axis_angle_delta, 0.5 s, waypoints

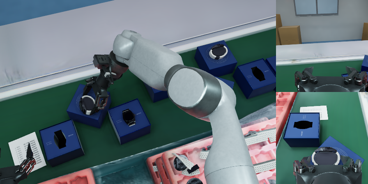R 645 -35 94, -5 56 -83, 100 9 0, 83. L 528 214 165, 95 -13 -28, -14 -99 1, 89. Camera 99 -49 1036, 49 -16 -86, -32 -95 0

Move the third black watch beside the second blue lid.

right position: 0.4 -5.6 4.2; rotation: -0.60 -0.36 0.72 6.8; gripper: 8.9
